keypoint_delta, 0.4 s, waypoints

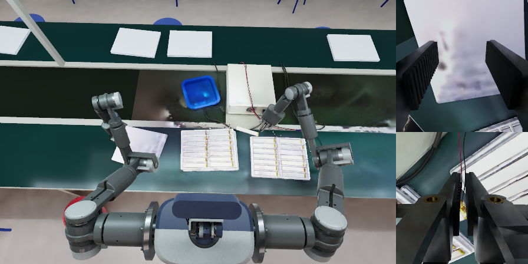R 365 1152 549, -12 99 -4, 77 7 -64, 4. L -392 1102 478, 0 100 1, 44 -1 90, 44. Camera 1275, 0 91 42, 100 -1 0

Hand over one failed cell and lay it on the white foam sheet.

R360480470503500497497500503 L499500500503499505498500497
